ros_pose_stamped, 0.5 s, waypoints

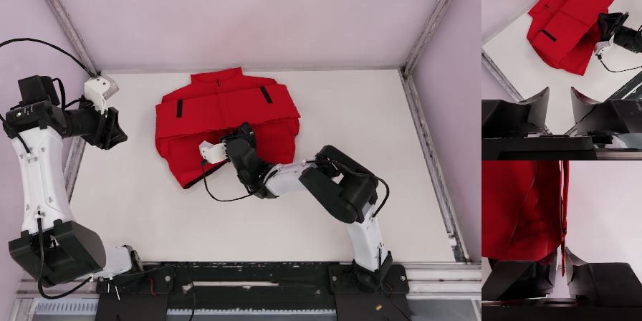R 413 16 116, 93 27 -25, 25 4 97, 12. L 305 326 272, 59 -48 -65, -62 -78 2, 42. Camera -170 -1 954, 49 3 -87, 0 -100 -3
right_pose: {position: {x: 0.4130, y: 0.0164, z: 0.1156}, orientation: {x: 0.485, y: 0.626, z: 0.495, w: 0.358}}
right_gripper: {position: 0.0122}
left_pose: {position: {x: 0.3045, y: 0.3263, z: 0.2716}, orientation: {x: 0.858, y: -0.295, z: 0.394, w: 0.145}}
left_gripper: {position: 0.0423}

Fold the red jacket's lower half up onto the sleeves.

right_pose: {position: {x: 0.4108, y: 0.0152, z: 0.1084}, orientation: {x: 0.482, y: 0.639, z: 0.485, w: 0.352}}
right_gripper: {position: 0.0000}
left_pose: {position: {x: 0.3046, y: 0.3256, z: 0.2709}, orientation: {x: 0.859, y: -0.294, z: 0.394, w: 0.144}}
left_gripper: {position: 0.0416}
